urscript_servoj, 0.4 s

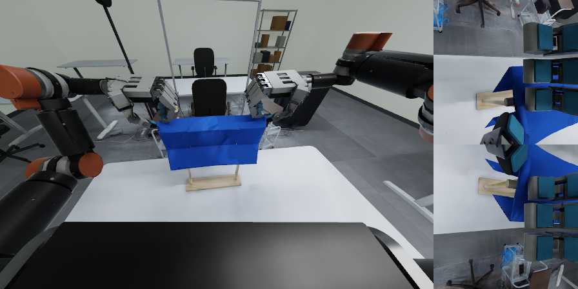R joints 12 82 131 17 -135 -91 77, 541 -183 446, 13 7 -99, -46 -88 -12, 8, tips -98 -71 132, -88 -94 123, -58 -101 111, -32 -115 105. L joints 2 82 87 70 90 96 33, 507 208 445, 15 -4 -99, 57 -81 12, 9, tips -98 72 131, -86 95 121, -57 104 113, -29 113 100. Torso joints 513. Base. Head 0 43. Camera 122 -2 707, 72 0 -70, 0 -100 0
servoj([0.2089, 1.4280, 2.2934, 0.3015, -2.3480, -1.5945, 1.3422]) # right
rq_move(241) # right
set_thumb([-0.098, -0.071, 0.132]) # right
set_index([-0.088, -0.094, 0.123]) # right
set_middle([-0.058, -0.101, 0.111]) # right
set_ring([-0.032, -0.115, 0.105]) # right
servoj([0.0430, 1.4318, 1.5164, 1.2227, 1.5712, 1.6800, 0.5703]) # left
rq_move(238) # left
set_thumb([-0.098, 0.072, 0.131]) # left
set_index([-0.086, 0.095, 0.121]) # left
set_middle([-0.057, 0.104, 0.113]) # left
set_ring([-0.029, 0.113, 0.100]) # left
set_torso([0.513])
set_base([0.000, 0.000, 0.0000])
set_head([0.0000, 0.7508])

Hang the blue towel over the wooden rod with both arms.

servoj([0.1970, 1.4109, 2.2802, 0.3592, -2.3404, -1.5735, 1.2924]) # right
rq_move(243) # right
set_thumb([-0.097, -0.071, 0.132]) # right
set_ring([-0.031, -0.114, 0.104]) # right
servoj([0.0927, 1.4307, 1.5145, 1.2518, 1.5681, 1.6786, 0.5744]) # left
rq_move(239) # left
set_index([-0.087, 0.095, 0.122]) # left
set_middle([-0.058, 0.104, 0.114]) # left
set_base([0.000, 0.000, 0.0003])
